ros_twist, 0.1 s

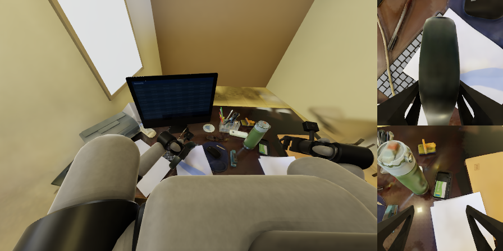R 371 -469 230, 68 -18 -71, -26 -97 0, 85. L 393 80 105, 31 -26 -92, -66 -76 -1, 48. Base. Camera 62 60 678, 70 -1 -72, -1 -100 1

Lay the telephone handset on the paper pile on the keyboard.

right_twist: {linear: {x: 0.000, y: 0.000, z: 0.000}, angular: {x: 0.00, y: 0.00, z: 0.00}}
right_gripper: {position: 0.086}
left_twist: {linear: {x: -0.080, y: -0.184, z: -0.100}, angular: {x: -0.02, y: 0.06, z: -0.46}}
left_gripper: {position: 0.030}
cmd_vel: {linear: {x: 0.000, y: 0.000}, angular: {z: 0.00}}
